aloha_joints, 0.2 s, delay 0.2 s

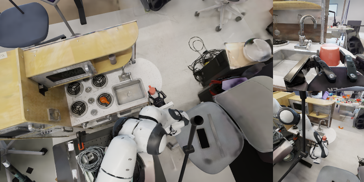R joints -33 86 -27 -89 137 75 22, 522 -392 73, 98 21 1, 20 -98 4, 55. Camera 254 -196 1070, 28 -8 -96, -27 -96 0
[-0.570, 1.494, -0.473, -1.548, 2.397, 1.316, 0.376, 0.63]

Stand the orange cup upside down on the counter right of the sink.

[-0.577, 1.507, -0.469, -1.517, 2.400, 1.349, 0.430, 0.48]
